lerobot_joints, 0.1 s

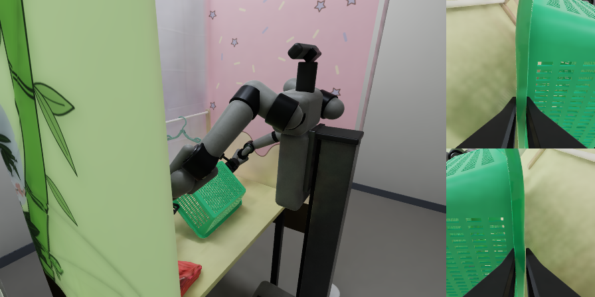R joints -17 43 -35 -77 48 22 -69, 410 -102 129, 0 97 -25, 65 -19 -74, 9. L joints -24 54 -46 -64 59 9 -79, 385 242 129, 10 -95 -29, -61 -29 74, 9. Camera -285 817 703, 56 -75 -34, -80 -60 0
{"right_j1.pos": -16.7, "right_j2.pos": 42.9, "right_j3.pos": -35.2, "right_j4.pos": -77.5, "right_j5.pos": 47.5, "right_j6.pos": 22.2, "right_j7.pos": -69.3, "right_grip.pos": 10, "left_j1.pos": -23.8, "left_j2.pos": 54.1, "left_j3.pos": -46.2, "left_j4.pos": -63.8, "left_j5.pos": 58.8, "left_j6.pos": 8.7, "left_j7.pos": -78.7, "left_grip.pos": 10}

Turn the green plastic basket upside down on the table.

{"right_j1.pos": -16.2, "right_j2.pos": 42.1, "right_j3.pos": -35.3, "right_j4.pos": -74.7, "right_j5.pos": 52.1, "right_j6.pos": 30.0, "right_j7.pos": -64.4, "right_grip.pos": 5, "left_j1.pos": -23.2, "left_j2.pos": 51.6, "left_j3.pos": -47.7, "left_j4.pos": -62.9, "left_j5.pos": 63.6, "left_j6.pos": 18.2, "left_j7.pos": -72.6, "left_grip.pos": 5}
